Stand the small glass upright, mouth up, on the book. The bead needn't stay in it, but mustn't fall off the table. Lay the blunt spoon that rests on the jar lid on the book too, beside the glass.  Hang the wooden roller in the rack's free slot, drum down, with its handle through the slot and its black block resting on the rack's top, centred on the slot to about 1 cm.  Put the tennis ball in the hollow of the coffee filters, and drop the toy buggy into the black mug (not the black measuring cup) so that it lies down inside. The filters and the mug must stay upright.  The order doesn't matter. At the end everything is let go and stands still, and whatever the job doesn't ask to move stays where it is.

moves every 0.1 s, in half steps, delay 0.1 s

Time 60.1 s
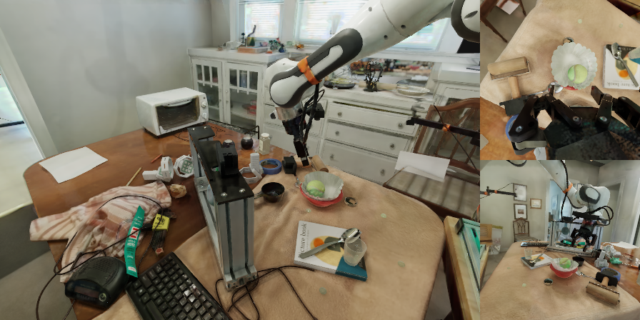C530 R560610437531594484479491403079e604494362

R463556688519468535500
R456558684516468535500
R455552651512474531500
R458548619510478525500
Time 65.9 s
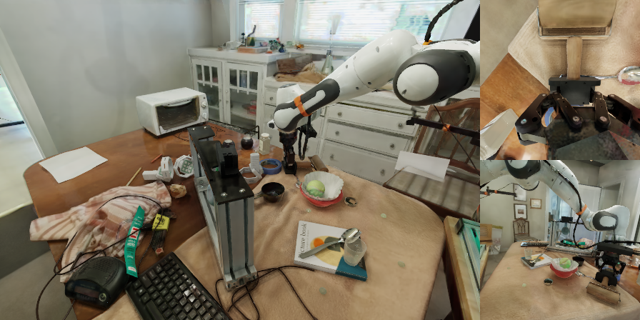C530 R554638471510600500500500400055e605523379

R501496498499500502460
R502496497498500499460
R502496497
R502496497
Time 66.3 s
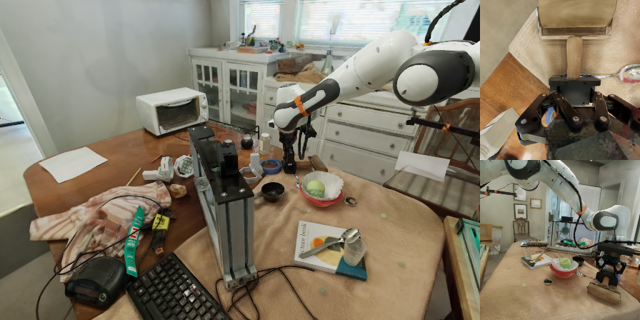C530 R554638472509600500500500400055e605523379

R502496497
R502496497
hold
hold
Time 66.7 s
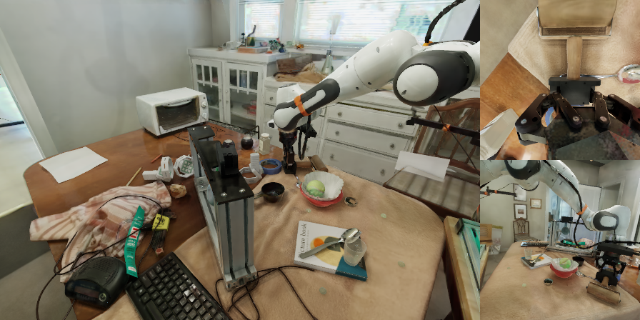C530 R554638471509600499500499400055e605523379

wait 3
R503488499
R504480498
R509450494501500503490
R515424490500498504490
R519384481498496515490
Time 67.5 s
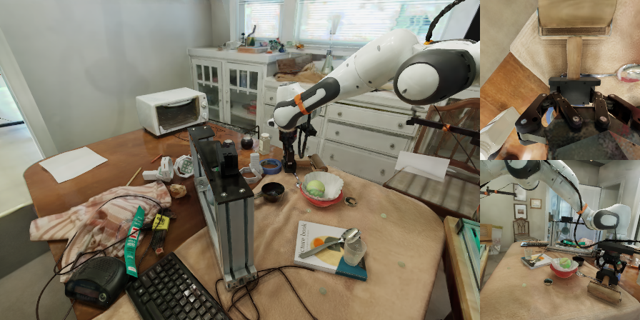C530 R553634472509600500501500400055e607519379

R520356470494496525490
R493346442492494537490
R467350419490492543490
R437370396491492546490
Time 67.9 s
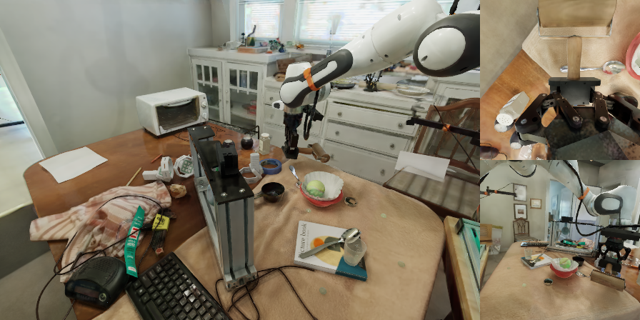C530 R551613470493600496504496400055e612505376

R417392382492492544490
R409406377495492544490
R408414378496494542490
R409414384495494546490
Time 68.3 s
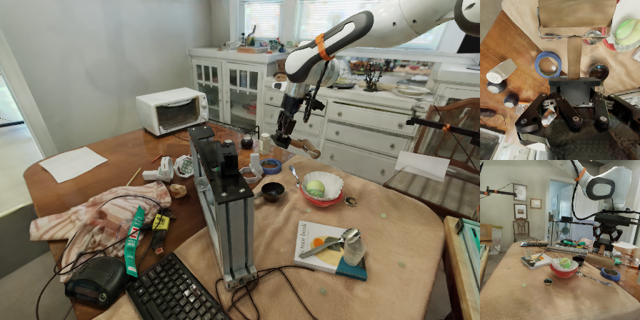C530 R534597454470595490510493401055e618491370

R413412389495494551490
R423416399492492559490
R431420409492492563490
R447434426491492565490
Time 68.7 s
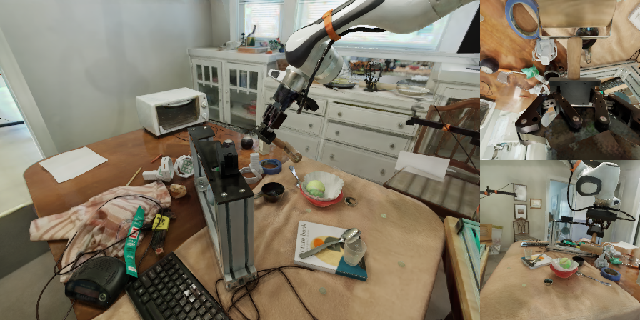C530 R516583438443580481519491402055e623485367

R460446438493494566490
R469460451493494566490
R473470460491494565490
R462476458491492565490
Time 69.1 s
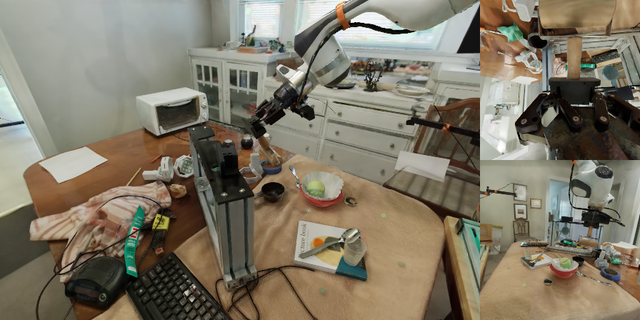C530 R508573429420553473528494404055e630484369

R449480457487492567490
R429490459489494557490
R414498460489494545490
R421504473492498528490
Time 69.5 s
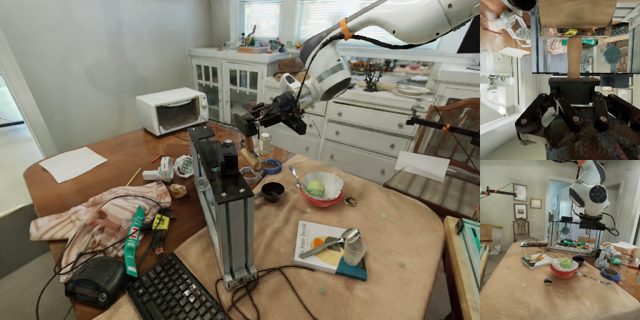C530 R500569422409525467534499406055e633489375

R433504483494500517490
R456506495497502510490
R475508503e492522514
R487510506
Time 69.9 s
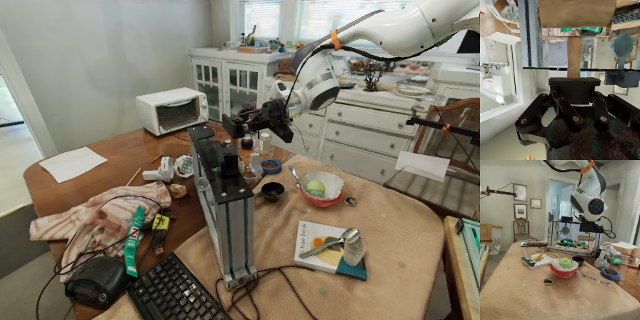C530 R492568419408517465536500407055e631494379

R494514506
R497516505
R498518503
R499516502
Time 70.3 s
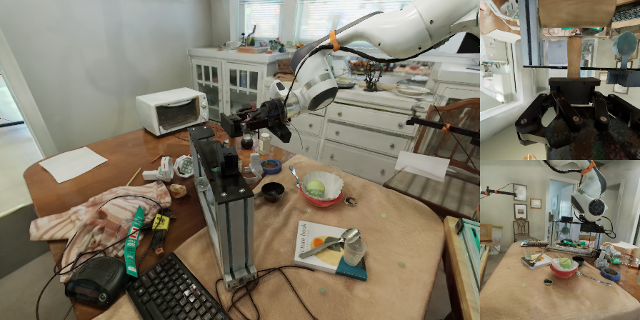C530 R491568420408516465535500406055e631495379

R499512502
R500506500
hold
hold
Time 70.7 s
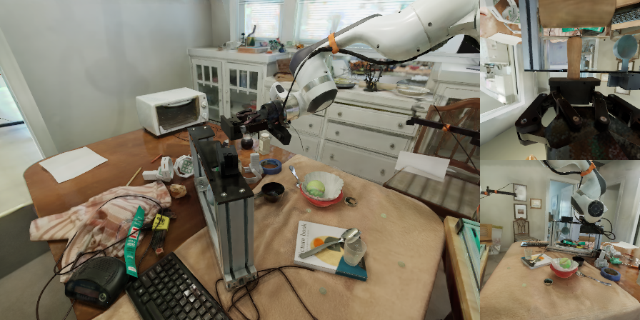C530 R491570420407517466534500406055e631496380

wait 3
R488498497
R475498494498500499490
R447500487496500500490
R429502482
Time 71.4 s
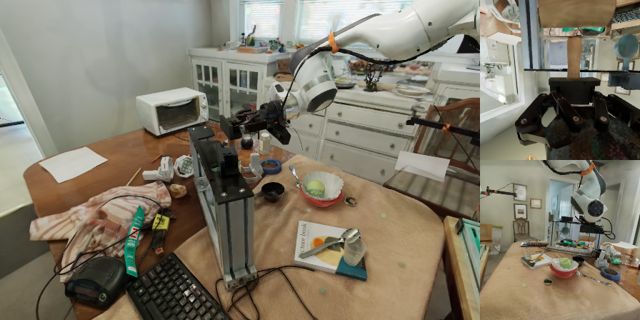C530 R490569420407517466534500406055e630497380

R418506481494500499490
R433508487494500499490
R442508491494500499490
R453508497
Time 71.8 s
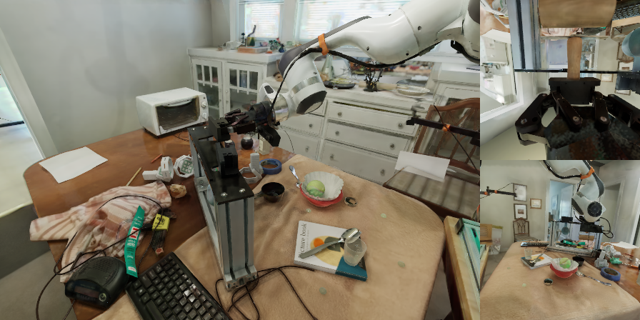C530 R480569416408516465535500406055e625500380

R459506498
R462506498
R464508497
R467508496
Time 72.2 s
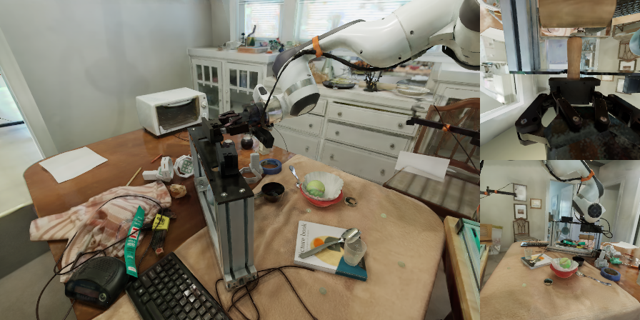C530 R476570415407515466535499406055e622502380

R470508496
R473508498
R474508496
R478506498
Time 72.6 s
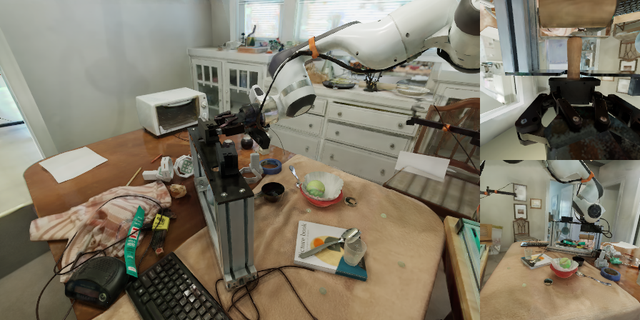C530 R473570414407515466535499406055e620503380

R480506497
R484506500
R487508499
R488508500
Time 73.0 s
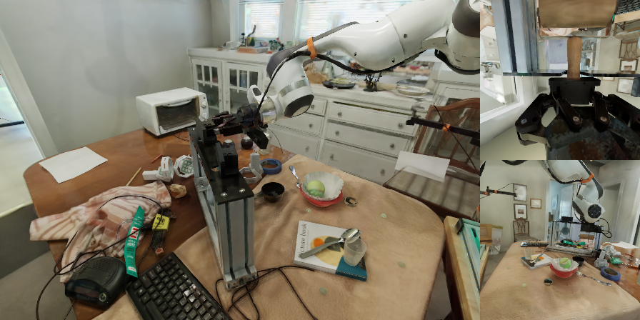C530 R472570414407515466534499406055e619504380

R488508500
R491508499
R491508499
R496508500
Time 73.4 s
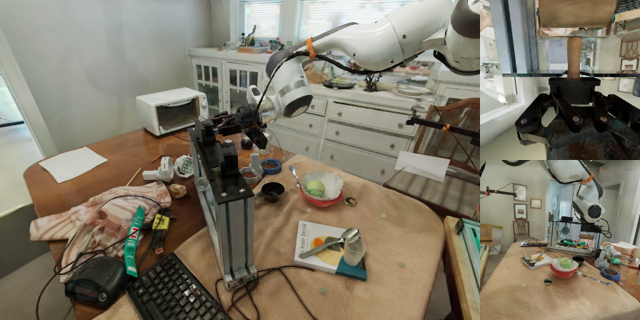C530 R471570414407515466534497406055e619505380

R497506501
R502504501
hold
hold
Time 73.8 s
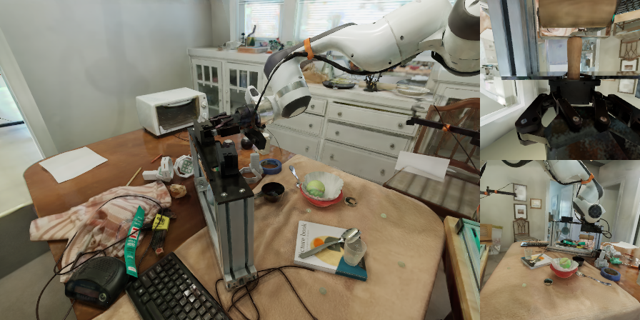C530 R470571414407516466534497406055e618505380

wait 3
R501500498
R501502498
R501506498
R501510498
R501510498
R501510498
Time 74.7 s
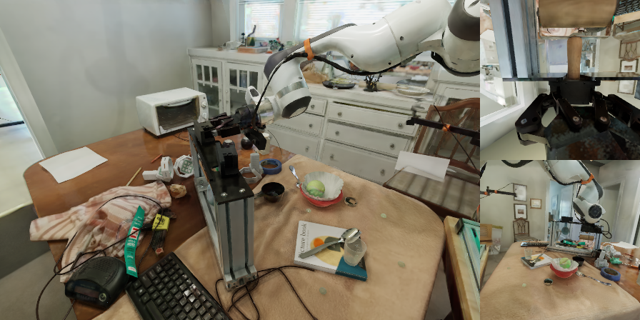C530 R470571414408516466534497406055e618505380

R501506498
hold
R500502500502500501527
R500502500502500501527
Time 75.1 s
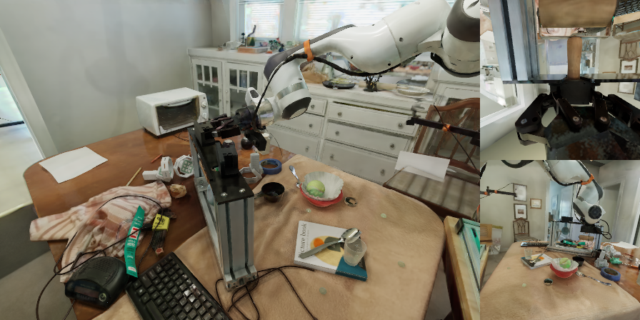C530 R470572414408516465534497406055e618506380

R500502500502500501527
R501504498502500501519
R501504498502500501509
R501504498
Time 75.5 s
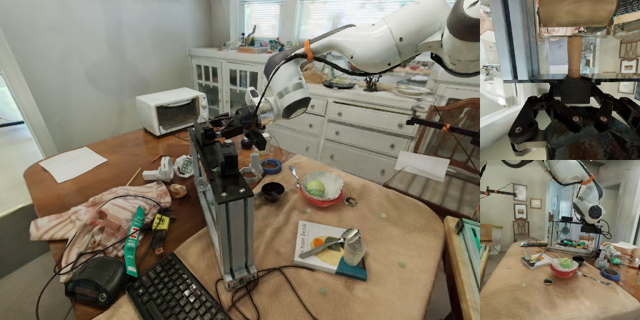C530 R470572414408516466534497406082e618506380

R501504498
R501504498
R501504498
hold
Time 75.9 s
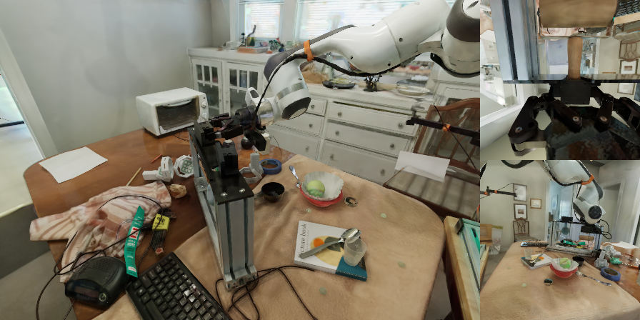C530 R470572414408516466535497406082e618506380

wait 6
R506496501
R512496503
R532492510
R551488517
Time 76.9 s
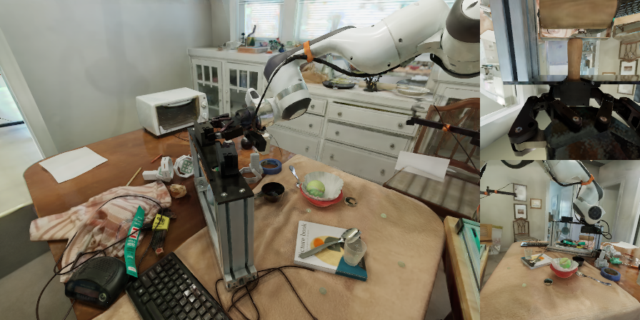C530 R471573415407516466534498406082e619506380

R574482524
R594476527
R589476519
R578478510
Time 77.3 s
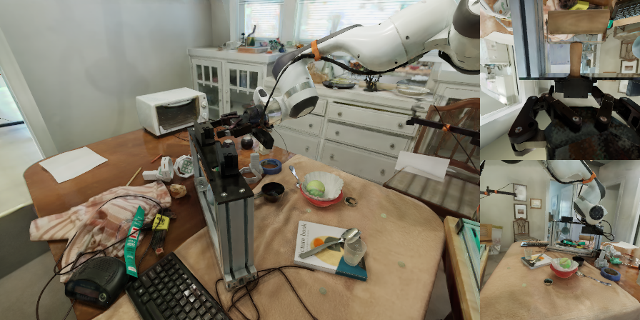C530 R480572420407515467533498406082e623503381

R551482496
R530486485
R516488482
R510490483
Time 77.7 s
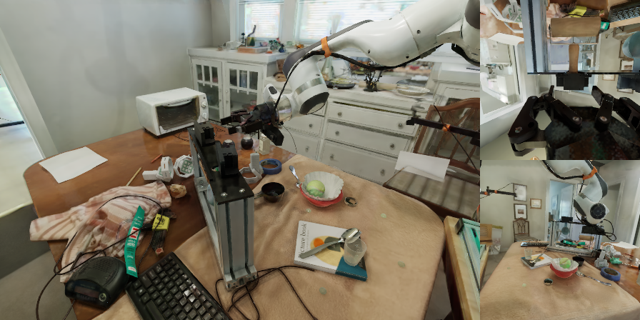C530 R485571422407515467533498406082e627501381

R512490488
R511490493
R510490495
R509492496
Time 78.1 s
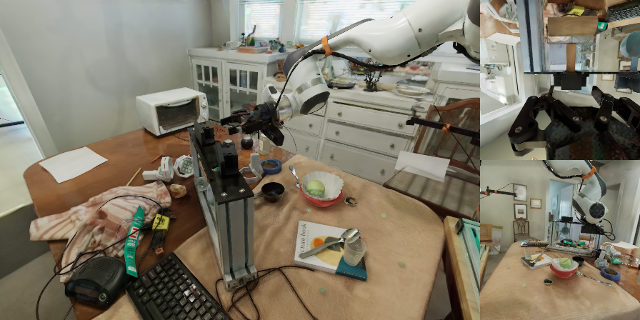C530 R486570420407516466534498406082e628499381

R507496500
R504498500
hold
hold
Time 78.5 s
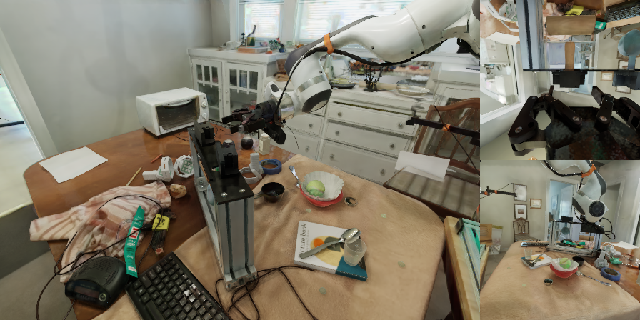C530 R487569420407516466534498406082e628498380

hold
hold
hold
hold
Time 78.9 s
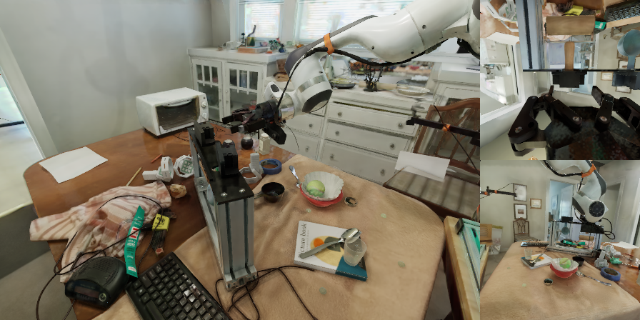C530 R487569420407516466534498406082e629498380

hold
hold
hold
hold
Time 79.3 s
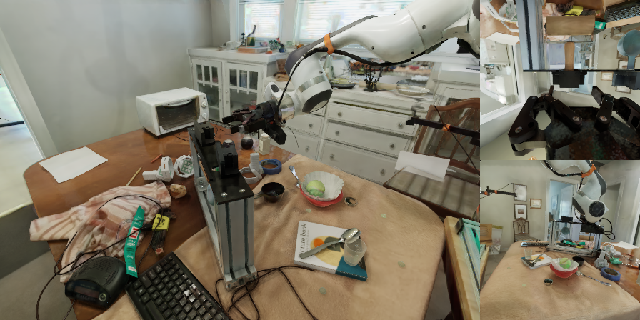C530 R487569420407516466534498406082e629498380

hold
hold
hold
hold
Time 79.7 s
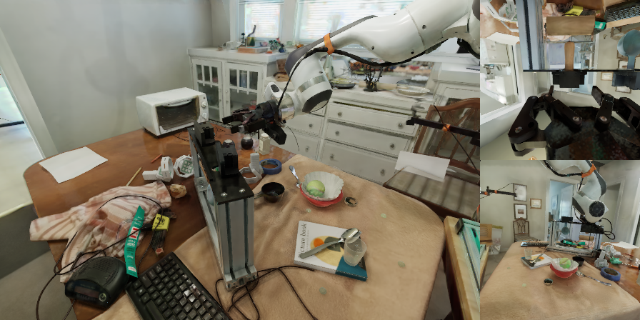C530 R487569420407516466534498406082e629498380

hold
hold
hold
hold
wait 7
done
